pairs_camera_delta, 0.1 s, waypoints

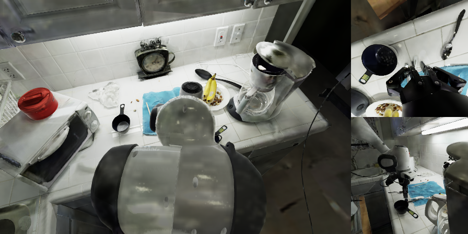R 57 93 908, 1 56 83, -100 -3 4, 24. Camera 817, -2 -56 -83

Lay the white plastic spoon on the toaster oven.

position x=+0 y=+0 z=-1 rotation rx=-0.1 ry=+0.1 rz=+0.0 grip=-24
